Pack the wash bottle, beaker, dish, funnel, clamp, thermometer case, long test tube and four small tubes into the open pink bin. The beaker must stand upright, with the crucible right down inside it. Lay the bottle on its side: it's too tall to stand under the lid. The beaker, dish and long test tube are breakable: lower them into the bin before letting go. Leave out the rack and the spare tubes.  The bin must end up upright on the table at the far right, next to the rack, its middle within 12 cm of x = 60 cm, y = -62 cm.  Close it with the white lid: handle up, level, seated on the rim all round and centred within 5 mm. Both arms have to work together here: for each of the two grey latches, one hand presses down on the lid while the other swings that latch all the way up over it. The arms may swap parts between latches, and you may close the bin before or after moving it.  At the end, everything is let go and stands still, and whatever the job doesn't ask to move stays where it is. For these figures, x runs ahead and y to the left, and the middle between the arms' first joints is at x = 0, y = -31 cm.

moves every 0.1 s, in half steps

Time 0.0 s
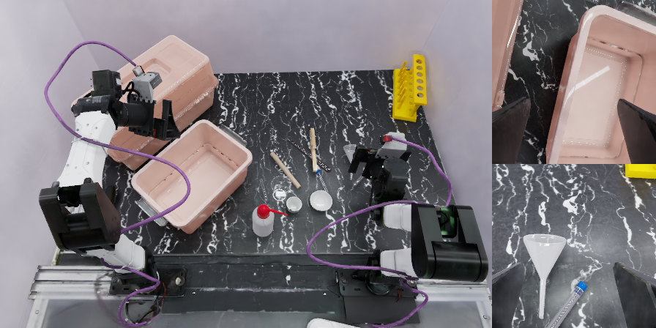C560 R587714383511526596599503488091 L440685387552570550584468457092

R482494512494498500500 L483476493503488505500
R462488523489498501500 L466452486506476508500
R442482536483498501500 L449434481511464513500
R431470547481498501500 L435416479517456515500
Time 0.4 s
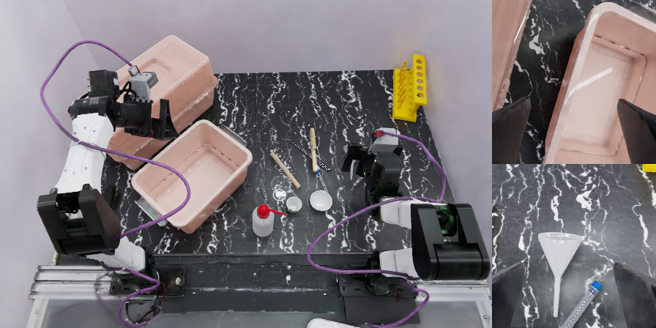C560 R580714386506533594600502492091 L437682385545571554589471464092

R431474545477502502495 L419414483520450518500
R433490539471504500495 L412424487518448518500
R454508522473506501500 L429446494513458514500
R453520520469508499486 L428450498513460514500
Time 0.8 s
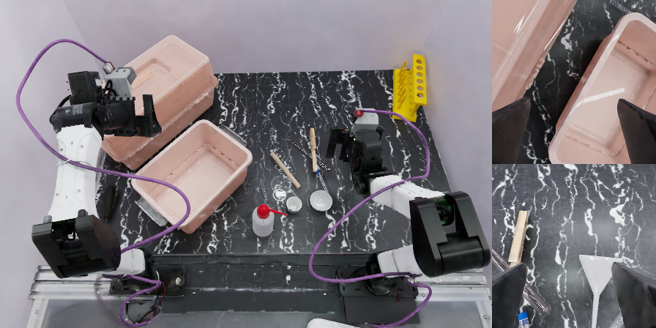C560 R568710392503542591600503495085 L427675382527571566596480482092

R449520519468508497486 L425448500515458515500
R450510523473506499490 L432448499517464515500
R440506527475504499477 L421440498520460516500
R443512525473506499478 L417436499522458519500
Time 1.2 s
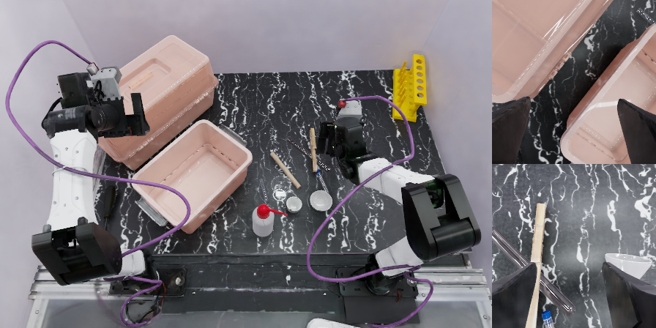C560 R559712396502553584600502496060 L418672381511571570599486498092

R454512522476506497484 L424442503520462516500
R452512522478504498488 L424442505522462517500
R465514515480506496488 L427442508522464517500
R468512518482506497491 L427442508524464517500
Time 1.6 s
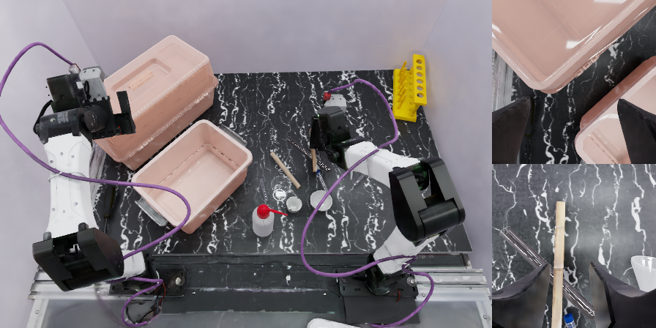C560 R551715400502563578600502496040 L409670380495570572599492514092

R475506514488506497500 L441444510523472515500
R488500507492506498500 L447446510521476512500
R499494504497506497500 L454450510520478512500
R502490507 L454452508520480512500
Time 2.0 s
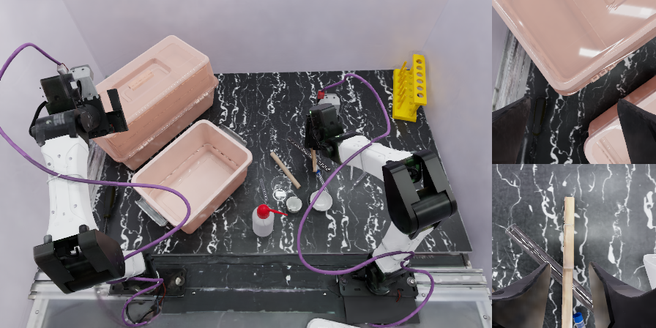C560 R548717400503567575600501496040 L403669380486568572597496523092

R502490509 L458450509520482512500
R501488511 L460450509520482512500
R499488510 L462450508520484510500
R499490510 L462450508520484510500
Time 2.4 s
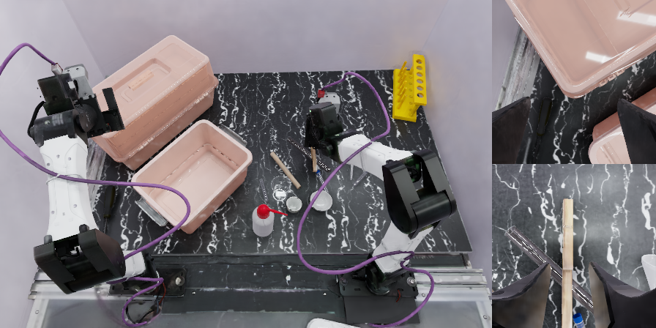C560 R548716401504566575600501494040 L400668380480566572596498528092

R498494506 L464450509520484510500
L471452508520488510500
L477454508518490509500
L481456507519492507500
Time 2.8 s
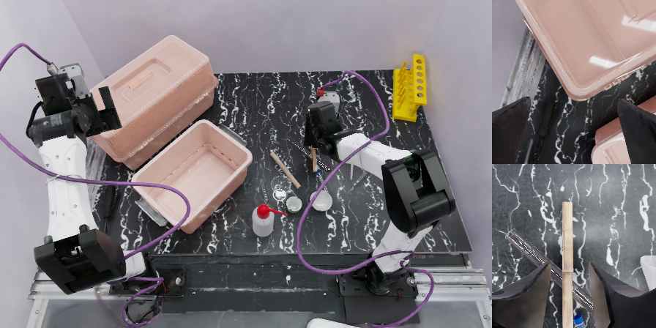C560 R548716401505566575600500493040 L398667380477565572595499531092

L481458507517494507500
L483460508517494507500
L483462508515494506500
L486464506515496506500
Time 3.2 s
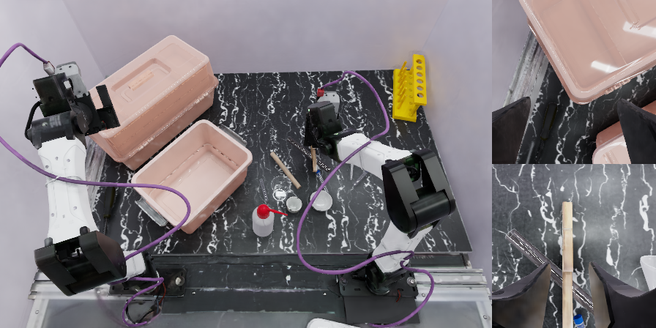C560 R548716401505566575600500493040 L397665380475562574594499533092

L490472506511496505500
L495480505508498502500
L497490503
L499496502
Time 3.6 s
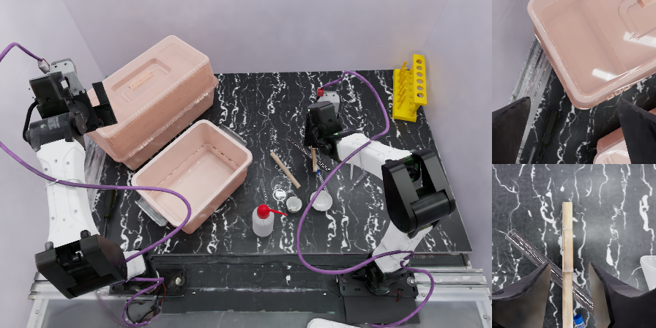C560 R548716401505566575600500493040 L396662381473559576594499534092

hold
hold
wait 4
R500512506
R499524512
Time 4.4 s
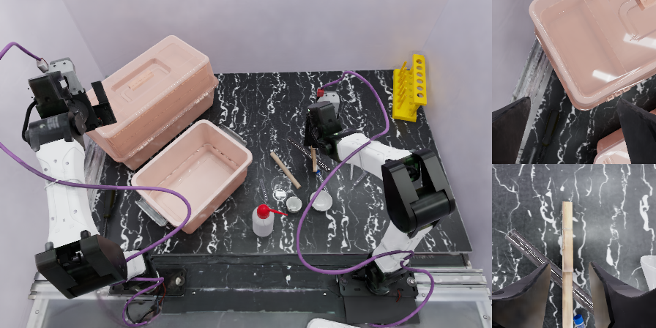C560 R548716401505566575600500493040 L396662381473558577594499534092

R498536520
R497538524
R499534527
R498528530507498504500
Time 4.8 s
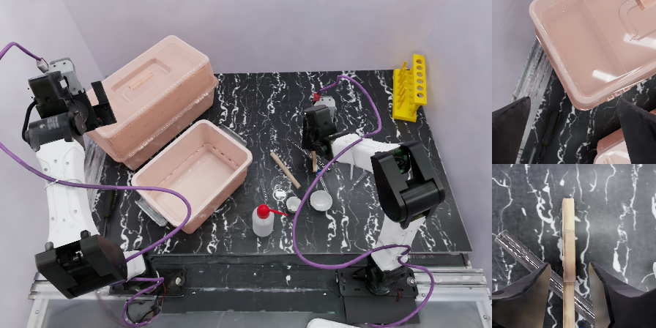C560 R548724403506568573600499493040 L396662381473558577594499534092

R497528532507498504500
R497530532507496504500
R501518525506496502500
R503504520506496502500
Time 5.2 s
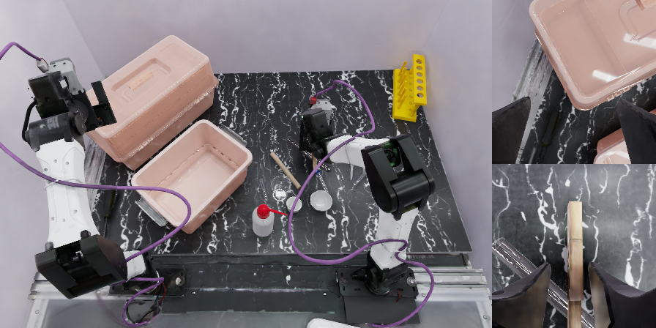C560 R546729405505568573600499494040 L396662381473558577594499534092

R506490516506498502460
R506488514506498502460
R509488513506500502474
R509490511506500502488
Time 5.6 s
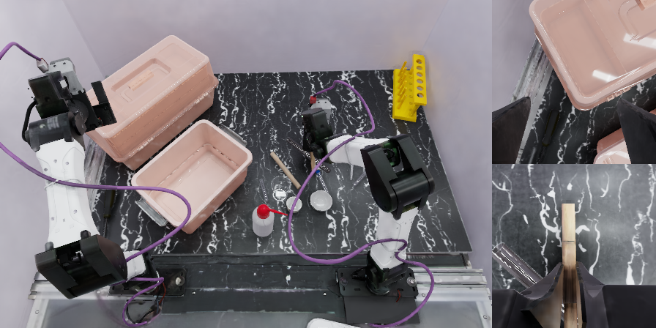C560 R546729406504567574600500495012 L396662381473558577594499534092

R507492510504500501488
R507494506502500501488
R504470501
R500444500
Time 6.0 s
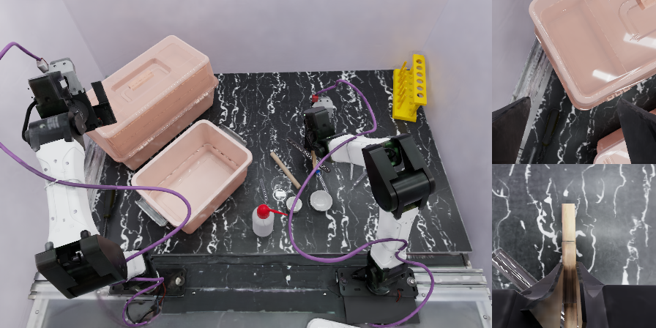C560 R547728407504566575600500495012 L396662381473558576594499534092

R500412500
R501386496
R502380492
R506392487
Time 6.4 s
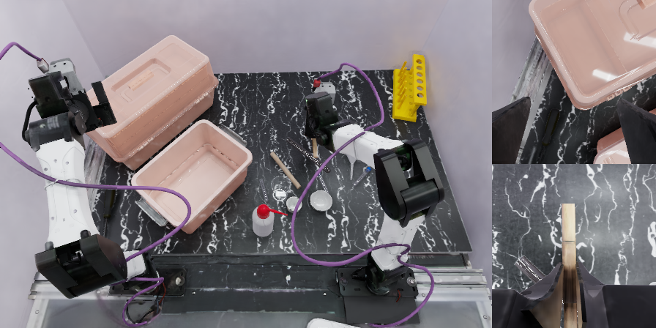C560 R546712410503563577600502495012 L396662381473559576594499534092

R508440479492500498490
R510478474490500497490
R512502472488500497490
R508502477492500498490
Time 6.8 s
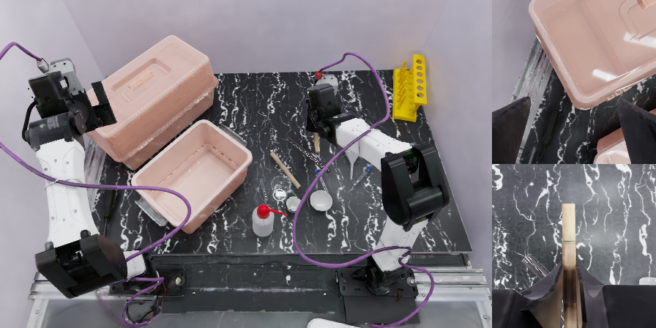C560 R546707410503564577600501495012 L396662381473559576594499534092

R507498481494500498490
R507496483
R506494485
R505494489
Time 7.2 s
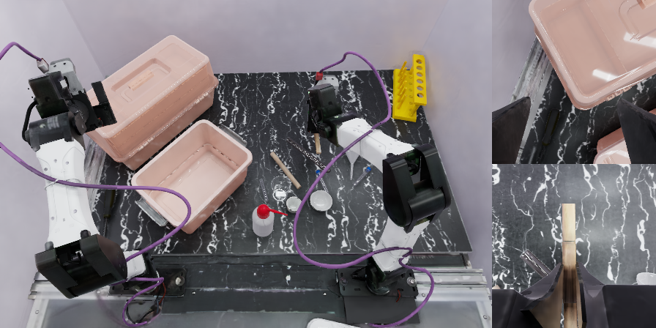C560 R547707408503565576600501496012 L396662381473559576594499534092

R504498493
R502506494
R501512496
R501512496
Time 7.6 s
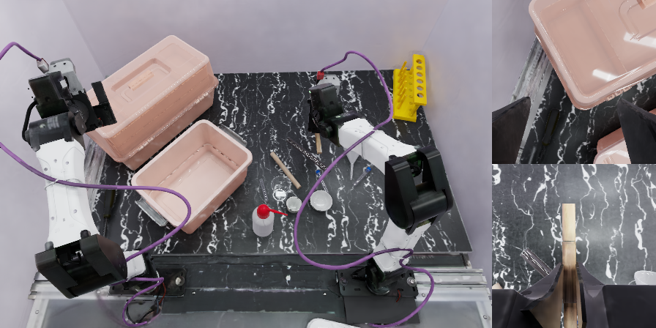C560 R547706408503565576600501495012 L396662381473559576594499534092

R501508498
R500506500
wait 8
R479478502499490498490
R456454502497480497490
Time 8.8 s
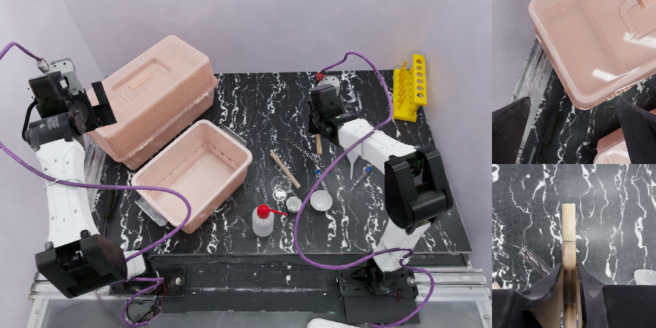C560 R547706407503566575600500496012 L396662381473559576594499534092

R431434501495464496490
R410420503495452496490
R393430495493442494490
R388450485488438492490
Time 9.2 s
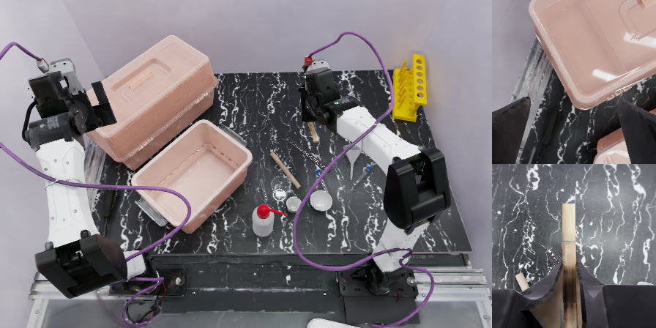C560 R536693409489565575599500515012 L396662381473559576594499534092

R392466478486436490490
R395470474486436490490
R424482476488452492490
R422478476491452493490
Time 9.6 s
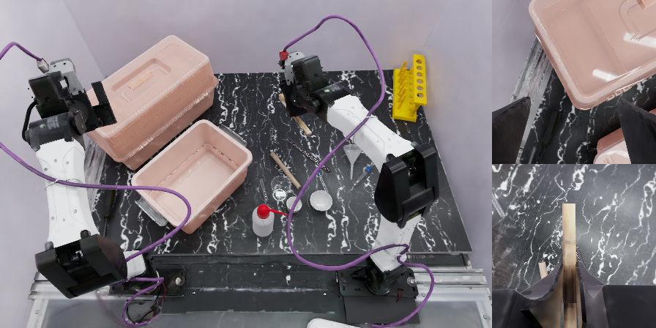C560 R524688408472568567592498540012 L396662381473559576594499534092

R416476474491448493490
R404470473493442494490
R393464467495436495490
R397468458495434495490
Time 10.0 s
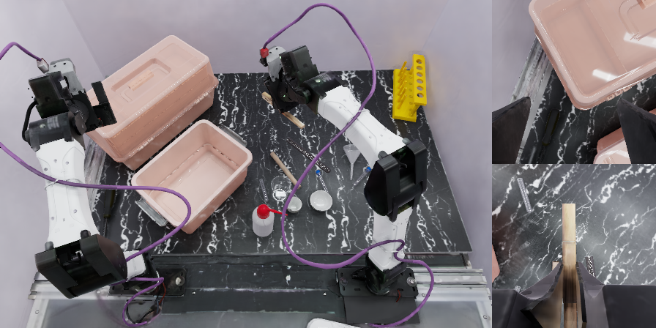C560 R512682407459570559580496560012 L396662381473559576594499534092

R402472456495434495490
R406476450495434495490
R409480447495434495490
R411484439497432495490
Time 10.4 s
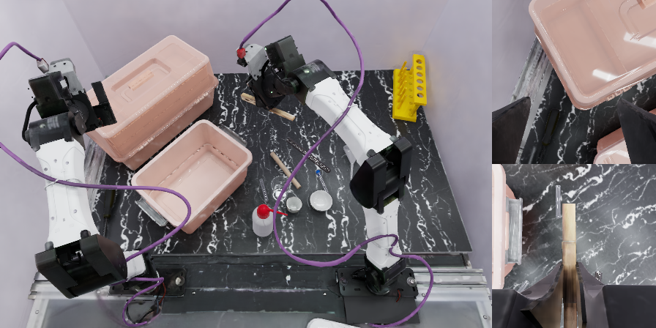C560 R500677404445570546560494580012 L396662381473559576594499534092

R413486434499432496490
R416490428499432498490
R419490425501432498490
R423494420502432499490
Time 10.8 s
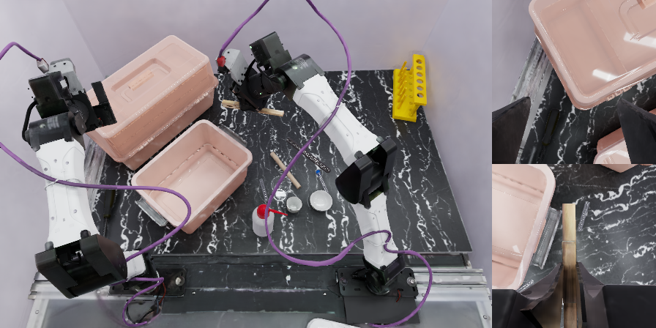C560 R489674397435570530534491594012 L396662381473559576594499534092

R427498413504434499490
R429502407506434502490
R429504405507434504490
R429508405509434507490
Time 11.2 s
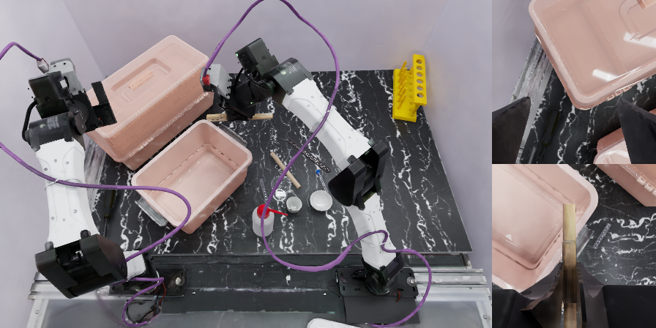C560 R480674387429569514507487599012 L396662381473559576594499534092

R432518402509434507490
R434530404510436507490
R431524408513438512490
R441500429515452515490
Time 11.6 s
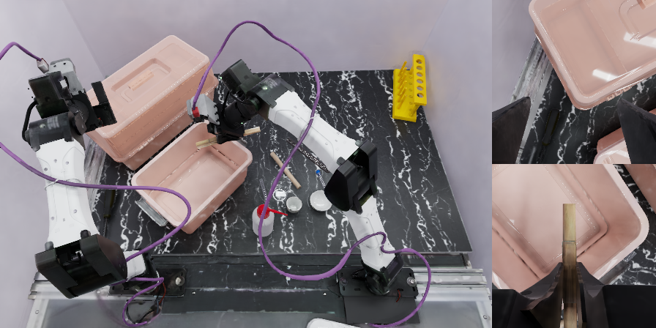C560 R472686376430571495480487597012 L396662381473559576594499534092

R440492439515456519490
R438496447517458521490
R438512447513458518490
R436530448512458518490
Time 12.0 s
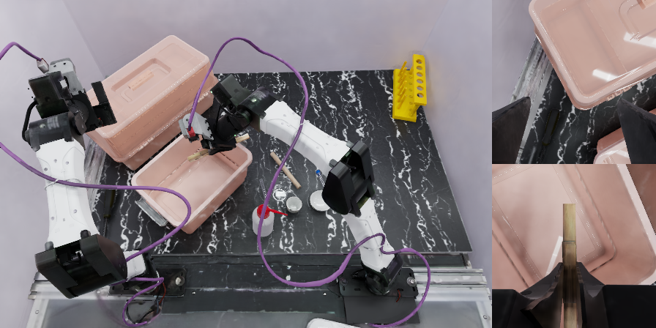C560 R465691371429569488465480592012 L396662381473559576594499534092

R433534452509460519490
R431558458508462517490
R443554465503468511490
R440566470501470511490
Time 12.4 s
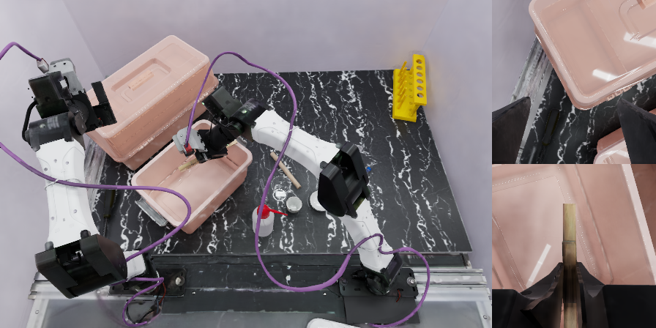C560 R459697368427566482454473585012 L396662381473559576594499534092

R439572472500470508490
R439570474499472510490
R435570479497472510490
R430558484497474510490
